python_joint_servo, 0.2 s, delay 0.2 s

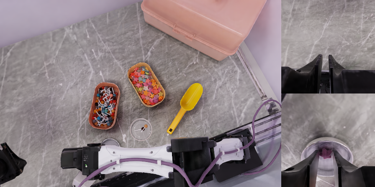R joints 72 136 111 -58 -13 -58, 134 146 19, -18 19 -96, 75 66 -1, 25. L joints 23 67 59 -61 7 19, 209 383 153, 37 2 -93, 6 -100 0, 13. Camera 146 -8 752, 23 -7 -97, -35 -94 -1
right.servo_j([1.260, 2.367, 1.935, -1.011, -0.235, -1.013])
right.gripper.move(0.025)
left.servo_j([0.408, 1.173, 1.022, -1.069, 0.121, 0.325])
left.gripper.move(0.013)

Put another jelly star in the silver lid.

right.servo_j([1.259, 2.294, 1.930, -1.014, -0.226, -1.014])
left.gripper.move(0.012)
